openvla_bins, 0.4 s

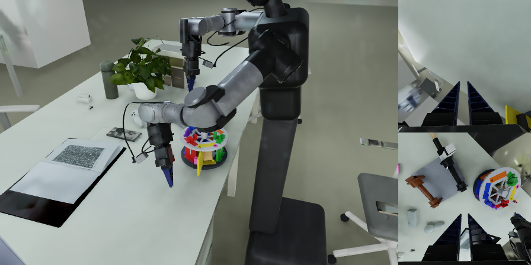R -39 -197 1411, 4 91 40, 28 38 -88, 17. L -106 194 1122, 15 99 5, 9 -7 99, 20. Camera 834, 0 -84 -54

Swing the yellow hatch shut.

128 128 128 128 128 128 46 164 74 185 189 161 83 50
